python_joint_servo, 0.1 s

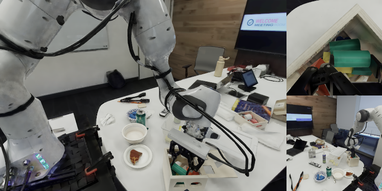R joints -12 44 -13 -113 -2 141 -40, 453 -258 111, -32 -6 -94, -29 96 4, 60. Camera 133 -493 636, 46 76 -46, 85 -52 0
arm.servo_j([-0.218, 0.773, -0.234, -1.973, -0.033, 2.455, -0.698])
arm.gripper.move(0.060)

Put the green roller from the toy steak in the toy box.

arm.servo_j([-0.210, 0.779, -0.241, -1.968, -0.035, 2.459, -0.681])
arm.gripper.move(0.075)
